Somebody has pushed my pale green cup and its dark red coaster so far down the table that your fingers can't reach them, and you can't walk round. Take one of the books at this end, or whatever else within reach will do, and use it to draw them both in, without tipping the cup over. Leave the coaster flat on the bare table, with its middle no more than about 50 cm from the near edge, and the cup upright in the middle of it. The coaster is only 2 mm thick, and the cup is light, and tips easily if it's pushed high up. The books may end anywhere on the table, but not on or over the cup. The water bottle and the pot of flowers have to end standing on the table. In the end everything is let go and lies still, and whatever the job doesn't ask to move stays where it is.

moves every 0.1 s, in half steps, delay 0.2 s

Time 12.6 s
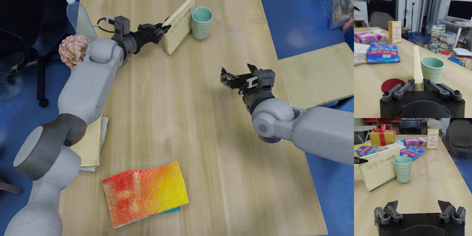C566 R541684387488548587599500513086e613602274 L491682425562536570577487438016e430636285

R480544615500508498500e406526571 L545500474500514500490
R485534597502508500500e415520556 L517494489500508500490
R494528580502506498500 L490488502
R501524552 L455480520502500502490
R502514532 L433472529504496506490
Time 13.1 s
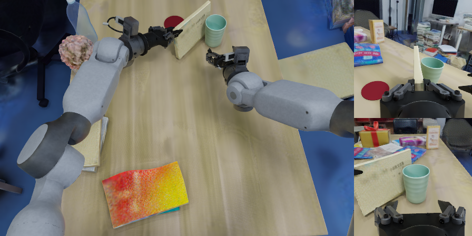C566 R534694412493547588600500509086e594607290 L499682421569536564571487431016e431635285

R503508516e477492511 L414484542511482525490
R502504504e484484509 L416496544518474539490
L434504533520476543490
L449504528520476543490
L459508522514480533490
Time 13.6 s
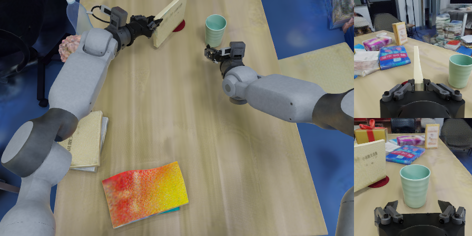C566 R534695416494547588600499508086e587608293 L478678432547542578581514443016e426633286

L467512516511486525490
Re488486507 L480530509505492514490
Re486482507 L496546500
L498546496
L492538498
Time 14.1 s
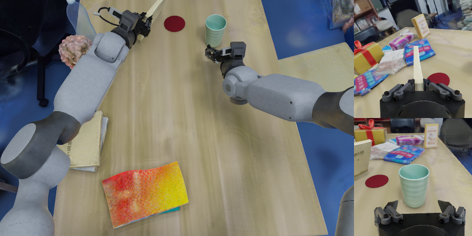C566 R534696416494547588600499508086e587607293 L472682436530541586582534455016e425634285

L494524498
L494520496
L494520494
L494520494
L494520494
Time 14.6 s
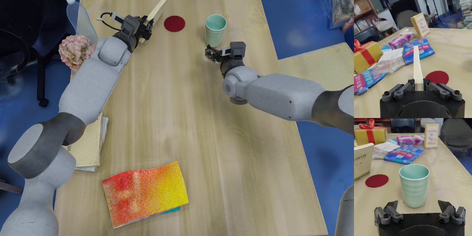C566 R535696416494548588600499507086e586606294 L472683436530540586583534455016e428635285

L494520494
L494518496
L494518496
L496514496
L498512496
L498512496
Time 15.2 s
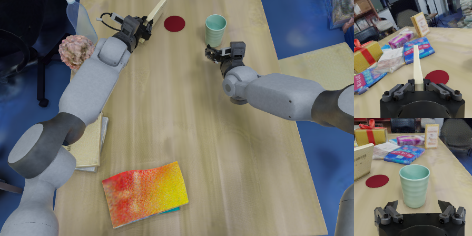C566 R534696416494547588600499508086e585606294 L471684436530540586583534455016e428635285

R498506510 L498512496
R497512520 L498512496
R494526542 L498512496
R493536558 L498512496
R497530564 L498512496
R505520562e433536513 L498512496
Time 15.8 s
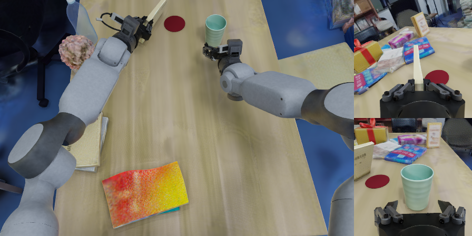C566 R531700423492548588600500509086e578611296 L471684436530540586583534455016e428635285

R509510561e433532511 L498512496
R507506560 L498512496
R512506545 L498512496
R514502533 L498512496
R511500517500502500479 L498510496
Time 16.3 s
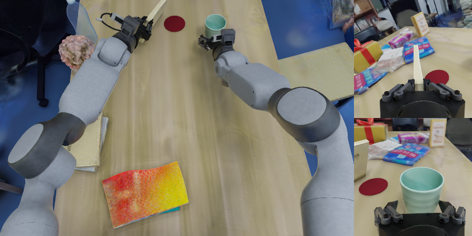C566 R529704437493548588600499509086e564620298 L471684436530540586583534455016e428635285

R508500504500502500479 L498510496
R506502500500502500485 L498510496
R504502500500500500492 L500510496
R504502500500500500492 L500510496
R506502500500500500492 L498510496
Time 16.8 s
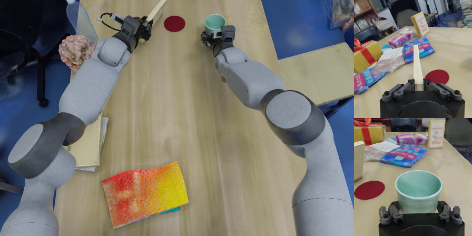C566 R530703439493547588600499508073e560622298 L471684436530541586583534455016e427635285

R504502500 L498510496
R504502500 L500510496
L500510496
L500510496
R502490498 L507512488500502500490
R502476498 L513516481502504500490
R502462492 L529516473500516498490
R505452486500502500490 L544512470500528498490
R520470459500504500490 L560508461498536500490
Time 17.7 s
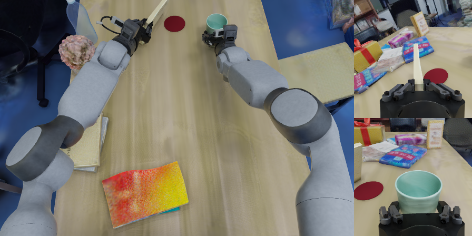C566 R532700438494548588600499508073e565618298 L472686434533540586581535453016e425636284

R529488437500504500490 L566504453498536502490e488488501
R538504418498506500490 L575504442498536500490
R538502412498506500490 L577504436498536502490
R538500412500504502490 L571504431498538502490
R542500412500506502490 L566504429498540502490
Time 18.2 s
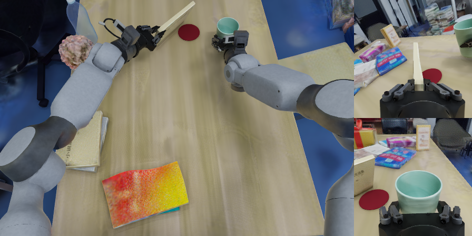C566 R543696423500547588600498500073e582607295 L487687423557540572563535431017e421635283

R544502410498506500490e555460473 L556504429498538502490
R540500412498506500490e552464470 L554504425498538502490
R544500412498506500490 L546502420500536502490
R544500412500506502490 L542502416500534502490
R546498412500508502490 L536504414498536502490
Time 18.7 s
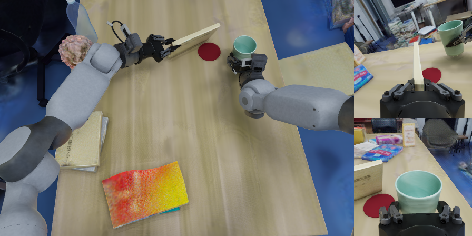C566 R557696401507548588600498493073e598599287 L501687405576542549537534414017e418634283

R546500412498508500490 L532504413498538502490
R546500414500508500490 L524504415500532502490
R546500414500508502490e557500447 L516504415500524502490e465518476
R542502422498506502490e555506445 L515504405500514502490e438530455
R535500432498506502490 L517502397500506502490
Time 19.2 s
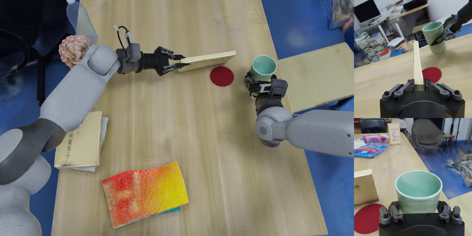C566 R571696380514547587599498485073e610595277 L507687385586543527512535407017e412635279

R520500455 L517502405
R511498473 L518502419
R505496488e515512483 L512492455
R500496496e513516487 L507480478
L496460502498502498490
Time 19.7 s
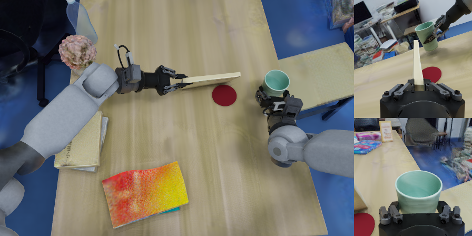C566 R577696369516548586599499483073e618596269 L509687367586544525510534407017e400639270

R496498502 L489440511496500496490e498492502
L459440514493492488490e481502483
L436446507489488479490
Re504512494 L408466491481486479490
Re506514492 L401466485477486477490
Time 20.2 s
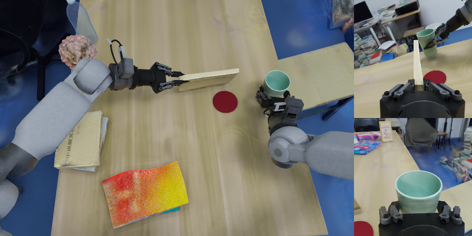C566 R577696369516548586598499483073e620597267 L501680366588541524515525404016e395639266

L414462490481486477490
L428468494485488481490e474516457
L456472494493494486490e487514471
L472472501498494490490
L488474505500498494490
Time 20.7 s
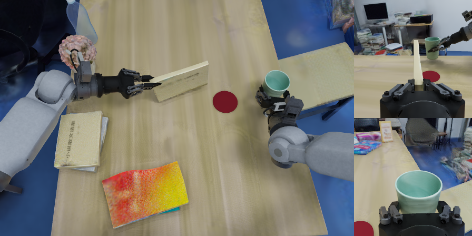C566 R577696369516548586599499483073e620598266 L481677362591532527527504404016e386640256

L498476506
L502476508
L504476508
L504476508
L504482504
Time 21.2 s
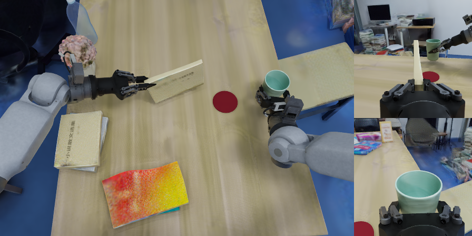C566 R576696369515548586599499483073e620599266 L479676362591531527528502404016e385641254

L502490502
L502494502
hold
hold
hold
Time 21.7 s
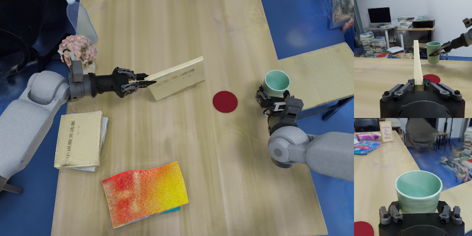C566 R576696369515548586599499483073e620599266 L480674362591530528528503404016e385641254

hold
R488500499 L490500496496496496490
R476500499 L481500489492494494490
R440502499 L453502472483490485490
R418504498 L434500461475486479490
R402506497 L412504450467482474490
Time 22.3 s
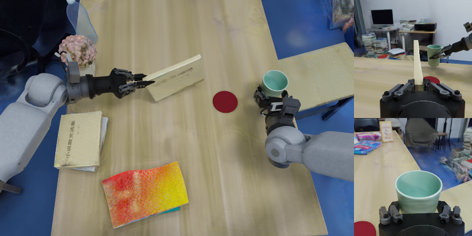C566 R573696369517548586598498482073e617600270 L476672360592525530532496405016e382641249

R402506497 L407502441464480468490
R402506497e448530547 L405506437462480468490e463506406
R402504497e446532543 L405512437462482468490e469502406
R420506496 L407510437464480466490
R434504499 L405514439462480468490
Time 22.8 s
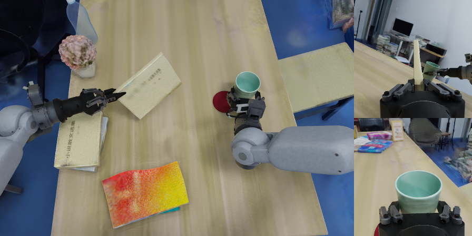C566 R549698368516548586598499482073e606604281 L452672347591509541541456420016e373640229

R466516500 L407524435461482470490
R484528501 L407526435462482468490
R498528500 L407530435462480468490e481470429
R498520500 L409534437462480468490e485468435
R498508502500500500518 L411536436462482468490
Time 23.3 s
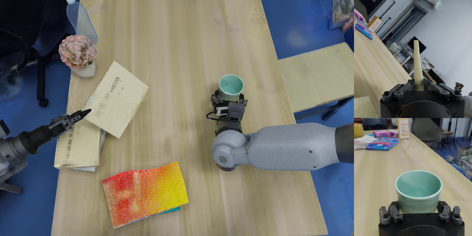C566 R540702368516548586598499482073e598608287 L427675334582499557535422449016e366633211

R498504500500500500518 L409540437464482468490
R498502500500500500514 L409544439464482468490
L411548438462482468490
R496498490 L419544442465484472490
R493496478 L427544446469486476490
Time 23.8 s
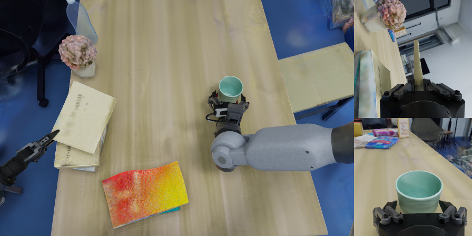C566 R540703368516548586598499482089e598609287 L403683320569496573513402483016e363625200

R488490453 L450544461479490483490
R485482435 L467548472487496489490
R483468429 L487546485492498494490
R483454433 L494546494
R487430443e525478485 L500534496
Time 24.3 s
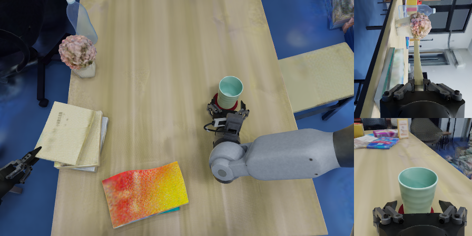C566 R538699357517548586598499482089e599607286 L391694312562500578501400500016e363624198

R486412449e531472479 L500524496
R488416461 L500510498500502498535
R485430469 L502504496500502498535
R493456480 L502504494498502500528e496490510
R495470488 L502508492498502500509e493486512
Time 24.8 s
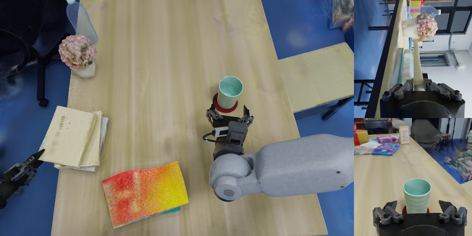C566 R536680345516548586598499482089e604601283 L391698313562499579500400499041e365630198

R498486494e508504494 L495506482
R498494498e506510496 L487510471
L468510452
L457508440
L459492442
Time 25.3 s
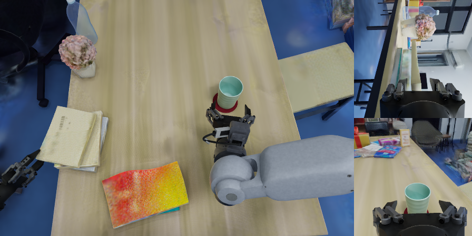C566 R535677344516548586598499482089e605600282 L388698309562498578499400498049e363626199

L466474452
L479448469
L491436480
L501450484
L505472486
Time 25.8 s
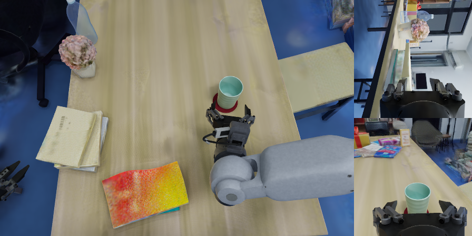C566 R535677344516548586598499482089e605600282 L380688300562499579500400499049e361616199

L505492488
L500500492
L500504492
L498504492
L498504494
